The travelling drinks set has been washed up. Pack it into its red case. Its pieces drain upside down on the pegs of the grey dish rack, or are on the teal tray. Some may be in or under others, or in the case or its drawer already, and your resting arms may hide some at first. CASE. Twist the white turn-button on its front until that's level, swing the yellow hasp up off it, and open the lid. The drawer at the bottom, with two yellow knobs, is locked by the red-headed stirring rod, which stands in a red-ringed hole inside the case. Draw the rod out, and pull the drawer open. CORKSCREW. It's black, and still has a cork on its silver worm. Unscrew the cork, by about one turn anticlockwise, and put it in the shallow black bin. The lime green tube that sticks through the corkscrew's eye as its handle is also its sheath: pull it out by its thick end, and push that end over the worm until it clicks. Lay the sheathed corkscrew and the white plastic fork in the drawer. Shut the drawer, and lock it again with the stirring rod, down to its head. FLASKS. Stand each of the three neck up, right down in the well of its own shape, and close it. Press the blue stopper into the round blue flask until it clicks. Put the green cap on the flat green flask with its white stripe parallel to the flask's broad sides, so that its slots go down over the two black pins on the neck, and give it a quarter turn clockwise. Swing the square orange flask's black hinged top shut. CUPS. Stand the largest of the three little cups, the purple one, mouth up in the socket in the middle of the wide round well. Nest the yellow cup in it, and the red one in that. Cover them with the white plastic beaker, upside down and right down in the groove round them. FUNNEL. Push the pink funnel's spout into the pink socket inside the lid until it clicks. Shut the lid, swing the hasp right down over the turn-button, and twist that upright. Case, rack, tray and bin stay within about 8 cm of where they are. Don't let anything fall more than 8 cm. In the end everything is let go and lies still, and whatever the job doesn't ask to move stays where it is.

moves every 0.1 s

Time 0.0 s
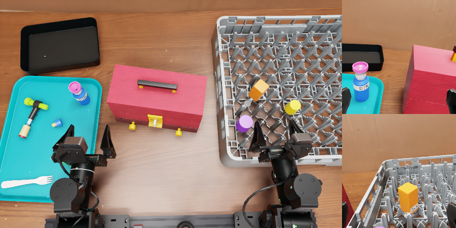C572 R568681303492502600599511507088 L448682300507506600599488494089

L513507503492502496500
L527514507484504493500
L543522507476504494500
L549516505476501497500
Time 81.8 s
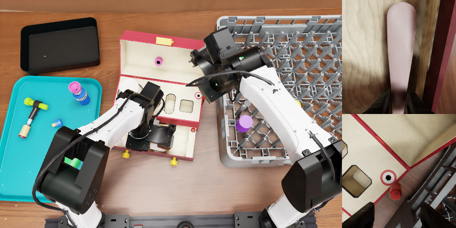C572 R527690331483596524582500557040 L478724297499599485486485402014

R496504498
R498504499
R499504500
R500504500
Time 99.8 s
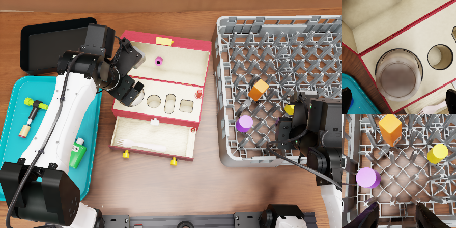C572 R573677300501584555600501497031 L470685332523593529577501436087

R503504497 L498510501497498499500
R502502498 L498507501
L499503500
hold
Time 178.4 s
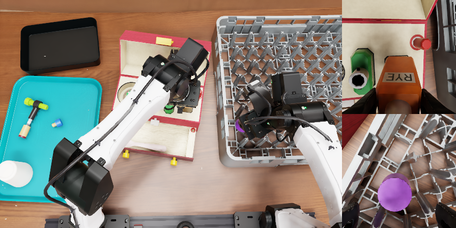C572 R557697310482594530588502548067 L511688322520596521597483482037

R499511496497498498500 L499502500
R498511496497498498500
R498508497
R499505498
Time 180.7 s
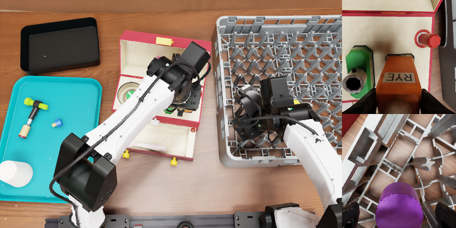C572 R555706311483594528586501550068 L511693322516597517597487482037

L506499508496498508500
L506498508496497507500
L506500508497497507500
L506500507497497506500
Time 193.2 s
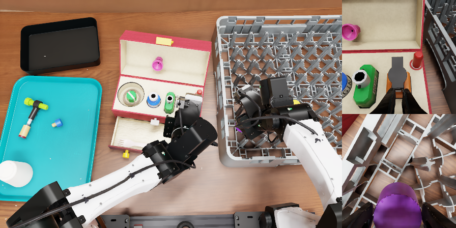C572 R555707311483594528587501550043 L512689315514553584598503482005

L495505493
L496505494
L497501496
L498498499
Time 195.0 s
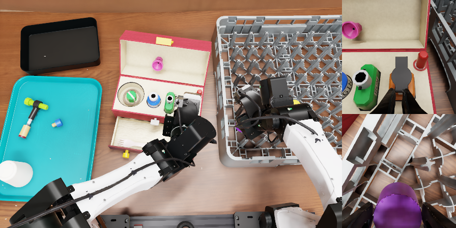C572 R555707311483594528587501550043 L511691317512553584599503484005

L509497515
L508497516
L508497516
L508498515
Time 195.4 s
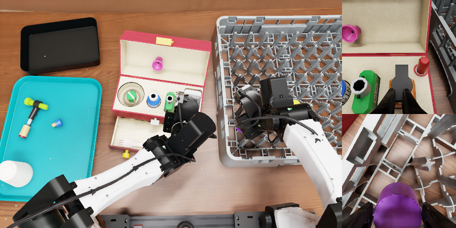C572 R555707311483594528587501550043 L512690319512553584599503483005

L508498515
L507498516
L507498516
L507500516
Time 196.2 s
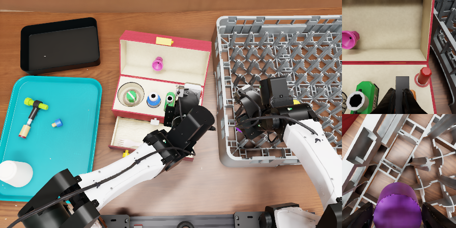C572 R555707311483594528587501550043 L512690324513552584599502483005

L503511506498502502500
L502513504497502503500
L501516503497502503500
L500518502497502504500
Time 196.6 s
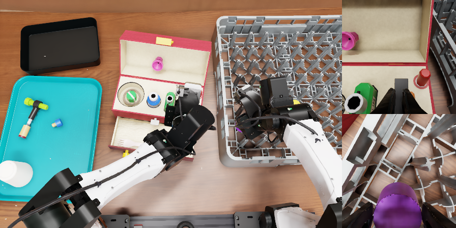C572 R555707311483594528587501550043 L513690324514552584599501483005

L499522501496502504500
L498524500496502505500
L498526500495502505500
L498525500495502505500
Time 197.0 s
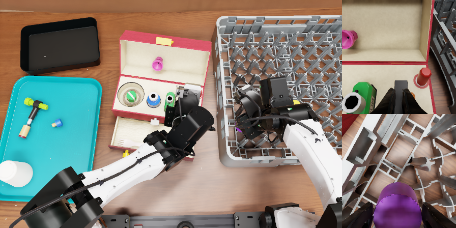C572 R555707311483594528587501550043 L513692324514551585599501483005

L499520498497502503500
L500518496498501502500
L500517496497501502500
L500517496496501503500
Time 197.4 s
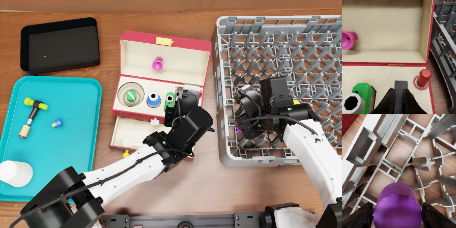C572 R555707311483594528587501550043 L513692324514550586599500484005

L499517497496501504500
L499517497496501504500
L499517497496501504500
L499517497496501504500
L499517497496501504500
L499517497496501503500
L499516497496501503500
L500494497498501501500
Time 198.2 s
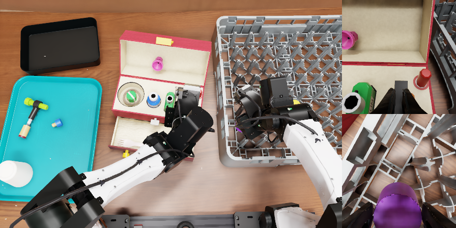C572 R555707311483594528587501550043 L513692324514550586599500484005

L502472496500501498500
L489464510493495493539
L479459526488488487539
L466461540481478479520
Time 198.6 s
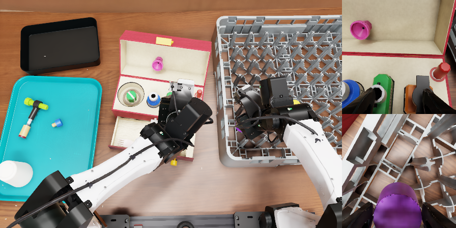C572 R555707311483594528587501550043 L505689325504564577600503492043

L458464546478471475500
L454474537475467473500
L452482527475465473500
L456497516474464476500
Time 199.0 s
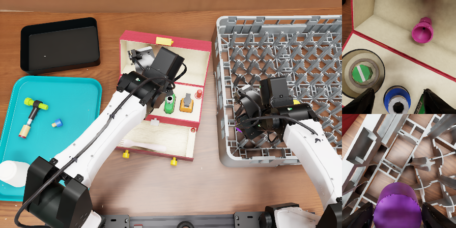C572 R555707311483594528587501550043 L484686333490587549595493531044

L460509511474463479500
L472521505476469485500
L481525503480475489500
L493525503489484492500
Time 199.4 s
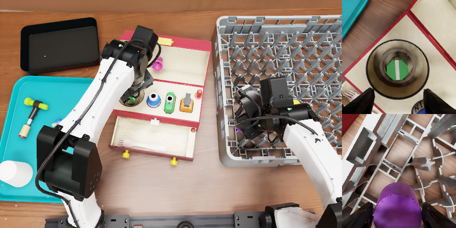C572 R555707311483594528587501550043 L472697332487598515579502561044

L498525505496490494500
L500513505500495496500
L499506504500497497500
L499500505501497497500
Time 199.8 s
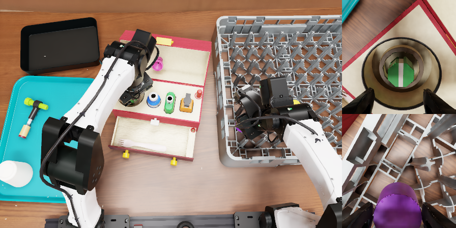C572 R555707311483594528587501550043 L472702331488599510576503565044

L499498507502497498500
L499498507502498498500
L498498507503498498500
L499497506503499498500
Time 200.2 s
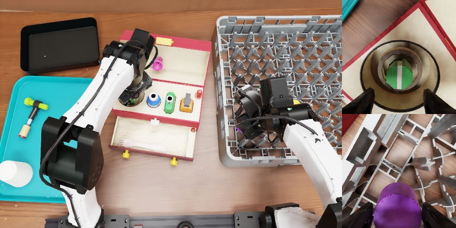C572 R555707311483594528587501550043 L471702332489599511575501566044

L499497503
L500498501
L501498501
L500498501
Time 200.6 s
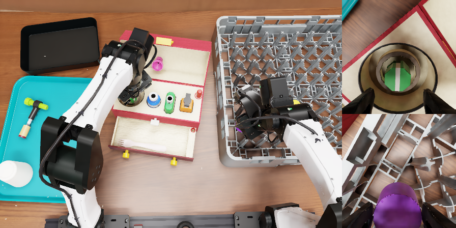C572 R555707311483594528587501550043 L471702333490599511575500566044

L500498500
L500498500
L500498500
L500498500
L500498500
L500498500
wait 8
L498501500500498501500
L497504500500497501500
L497505501500497502500
L496507501500496503500
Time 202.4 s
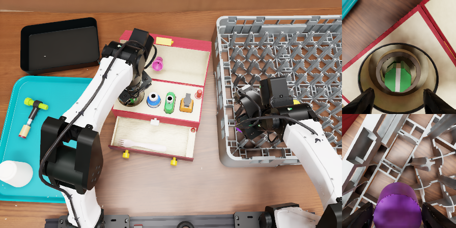C572 R555707311483594528587501550043 L471703333490599512574500567044

L494508502500496503500
L494509502500496504500
L494511501500497504500
L494513501500497504500
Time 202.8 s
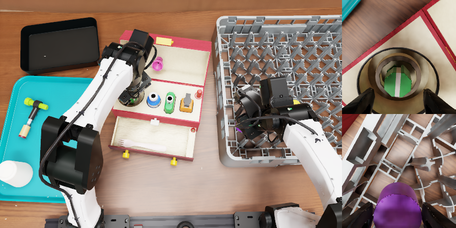C572 R555707311483594528587501550043 L471704333488598513572499569044

L495512500499498503500
L496512500499498503500
L496513501499498502500
L496512500498498503500
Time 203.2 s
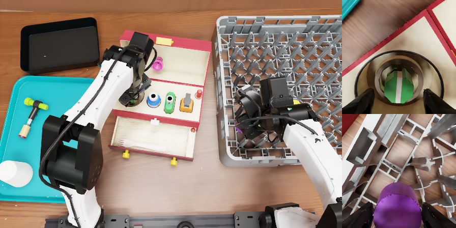C572 R555707311483594528587501550043 L470706333488598513572499569044

L497513499498499502500
L499515500498499501500
L499516499497499501500
L499513499497499501500
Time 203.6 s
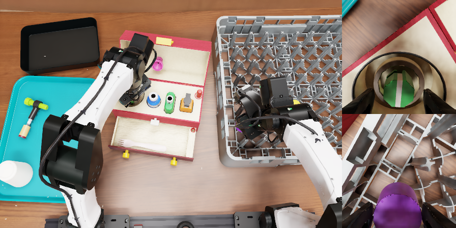C572 R555707311483594528587501550043 L470707333488598514572499570044

L499512499497499501500
L499512499497499501500
L499512499497499501500
L499512499497499501500
L499511498497499501500
L499509498
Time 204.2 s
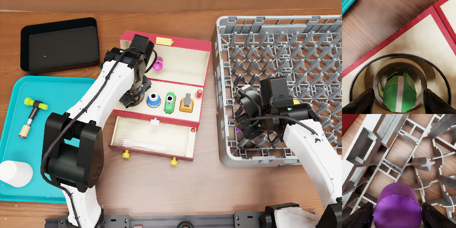C572 R555707311483594528587501550043 L470709333488598512571501570044

L499505499
hold
hold
hold
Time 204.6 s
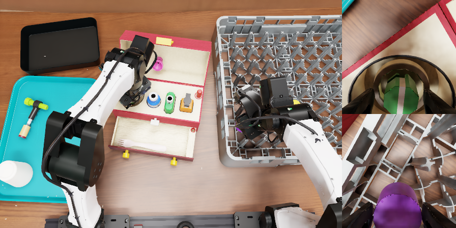C572 R555707311483594528587501550043 L470710333487599511571501570044

L500500500500500500480
L500500500500500500480
L500500500500500500489
L500500500500500500495
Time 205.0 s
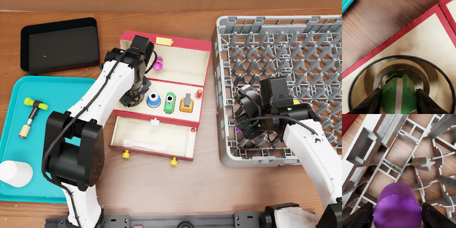C572 R555707311483594528587501550043 L470710333487599511571501570030

L500500500500500500495
L500500500500500500495
L500500500500500500505
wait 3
L501485503501500500500
L502470506502500499500
L502450508504500499500
L504435511507500498500
L519433506506512497500
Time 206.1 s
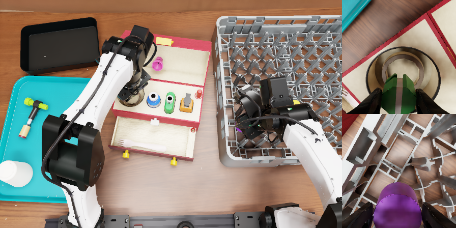C572 R555707311483594528587501550043 L470698333486599509571503570030

L534435502506523496500
L550431497511538494500
L563428491515550493500
L565434483514557495500
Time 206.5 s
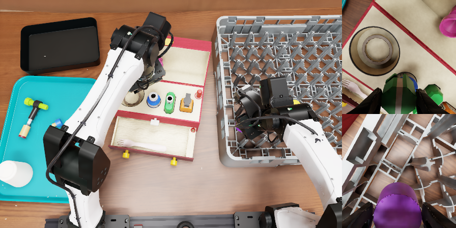C572 R555707311483594528587501550043 L484683333495598519590496542030

L563437478514560497500
L547481480503551502500
L532523484494542508500
L517539489492528508500
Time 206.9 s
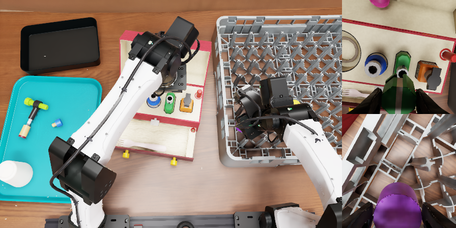C572 R555707311483594528587501550043 L498680327503598521600497496030

L509545493493518507500
L506525495497511503500
L505505495500507500500
L506495497501506499500
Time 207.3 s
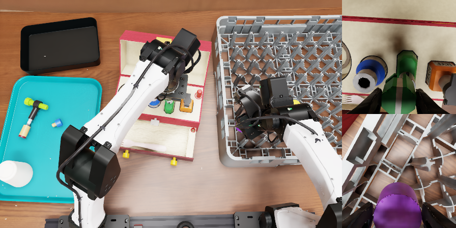C572 R555707311483594528587501550043 L498690327500599515599502488030

L506494497501505499500
L506493497501504499500
L506493497501504498500
L506493497501503498500
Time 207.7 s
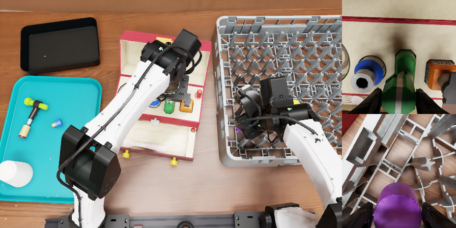C572 R555707311483594528587501550043 L499691326500599515599502486030

L504493498501502498500
L502493499
L501493500
L501493500
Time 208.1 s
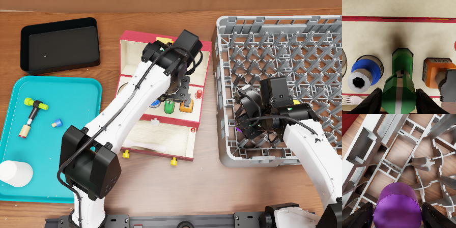C572 R555707311483594528587501550043 L500690326501599515599501484030

L500494500
L500494501
L500495501
L500497501
hold
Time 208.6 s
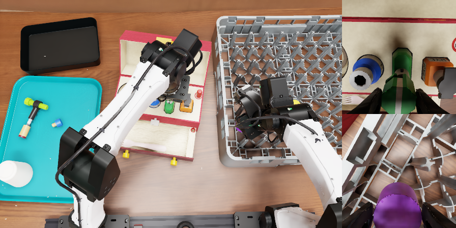C572 R555707311483594528587501550043 L500689326502599516599501484030

hold
L502502500
L503505499
L503505498
L501505497
L499506497
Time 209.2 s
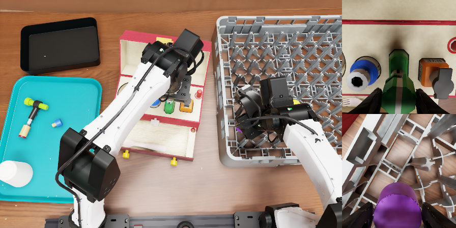C572 R555707311483594528587501550043 L501689326503599517599500484030

L499506497
L499507497
L499507497
L499506497
L499504498
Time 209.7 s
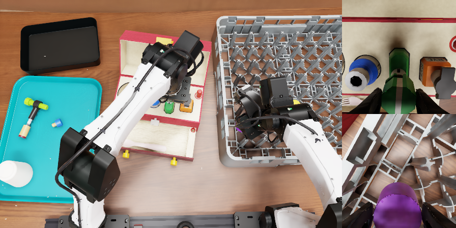C572 R555707311483594528587501550043 L501690325502599516599501484030

L500502499
hold
hold
hold
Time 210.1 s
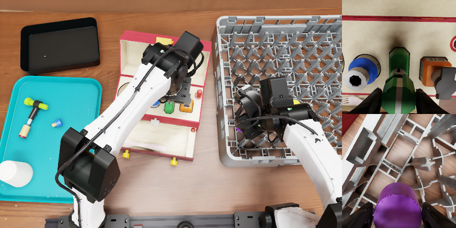C572 R555707311483594528587501550043 L501690325502599516599501484030

L499503500
L499505500
L499505500
L499504500
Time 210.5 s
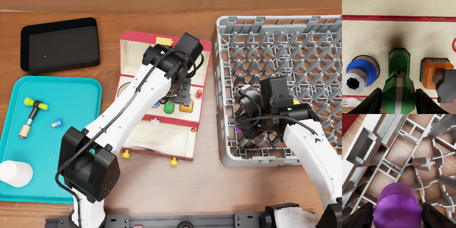C572 R555707311483594528587501550043 L501692325502599516599501485030

L499505500
L498508500
L498506500
L498506500
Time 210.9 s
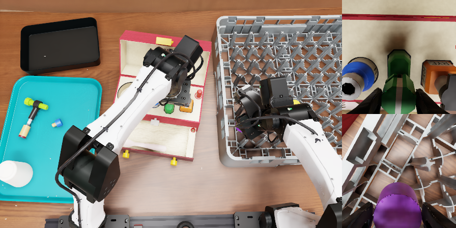C572 R555707311483594528587501550043 L501694325502599516599500485030

L499505500
L498505500
L498504500
L498504500
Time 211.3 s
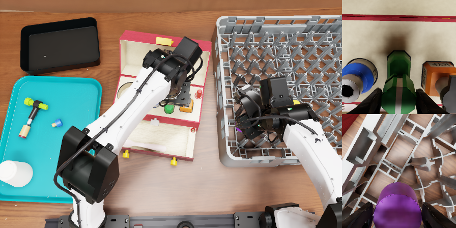C572 R555707311483594528587501550043 L501695325502599517599500485030

L498504500
L498504500
L498504500
L499504500
L499503499
L499503499
L499503499
L499503499
L500503499
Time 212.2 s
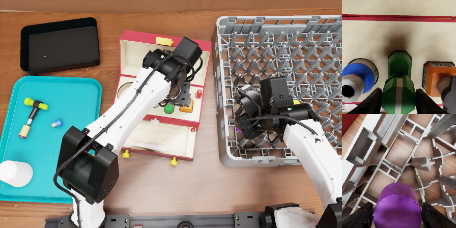C572 R555707311483594528587501550043 L501695325502599517599501485030

L500503499
L499502500499514500500
L499501501500526500500
L499501501500540500500
L498500501500548500500
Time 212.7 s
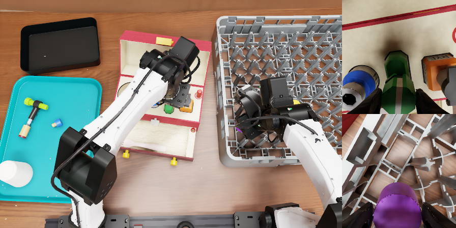C572 R555707311483594528587501550043 L501695325506599516592500461030

L499499502501554500500
L500497503502557500500
L501501504501558500500
L502504505501558501500
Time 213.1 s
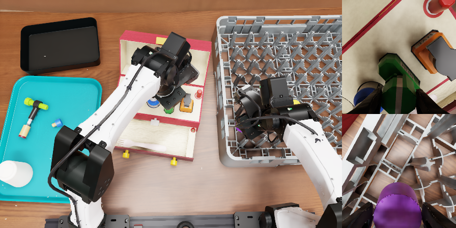C572 R555707311483594529587501550043 L500695325514598510559500419030

L505503505501558500500
L506503504501558500500
L506503504501549499500
L506503504501540498500
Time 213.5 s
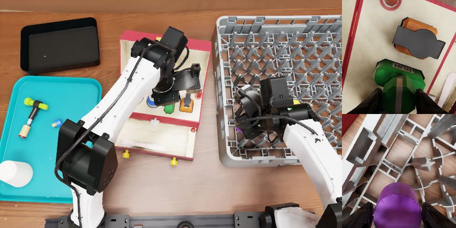C572 R555707311483594529587501550043 L500695325516599502512500401030

L504504504500532498500
L503504504499527499500
L502501502500524499500
L502499500500522498500
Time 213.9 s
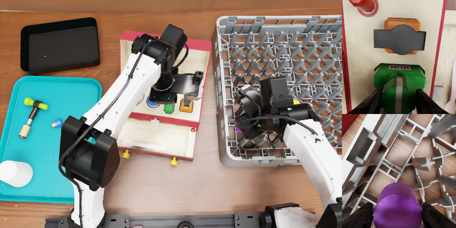C572 R555707311483594529587501550043 L500695325516599498485501401030

L502499501500516498500
L502499501499510498500
L502499502499507499500
L500500500500500500500
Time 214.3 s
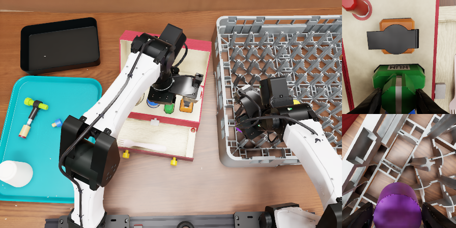C572 R555707311483594529587501550043 L500695325517598497479501402029

hold
hold
L499500498
R500483503501500500500 L499501498499500500514
R499465506503500500500 L499500498499500500512
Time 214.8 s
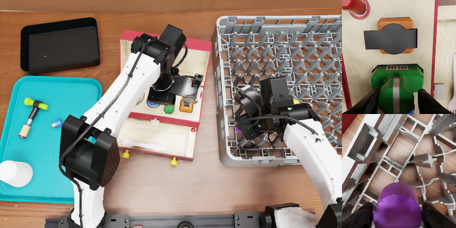C572 R555706310483595526587502550043 L500696324517599496479500402038

R498445509506500501500 L500499499500500500507
R498431513510500501500 L501496502
R489432508505504508500 L500486502
R479438506500507515500 L499475502
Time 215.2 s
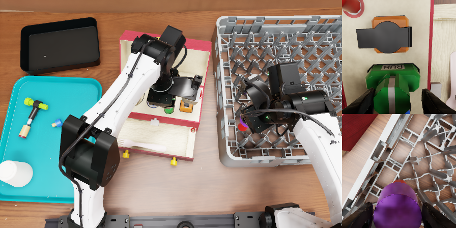C572 R555689310482595527587503548043 L499695323516599495479498402041

R461454503491517528500 L500466505
R445468500483524538500 L500465507503500498500
R437474493473529544500 L504467511510501487529
R433470488467530546500 L508468515517502475529
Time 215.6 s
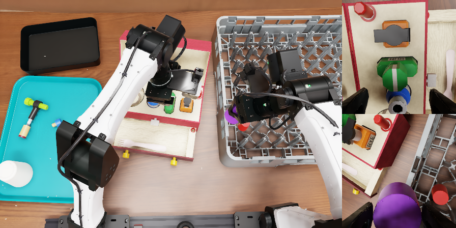C572 R542681310459589518590537524043 L500686325522598501479505402062

R435461487462530546500 L507460511525505465514
R437456486458529545500 L506446502530508459500
R441451485453526542500 L504439489534514458500
R445447484449524540500 L502441477535519460500
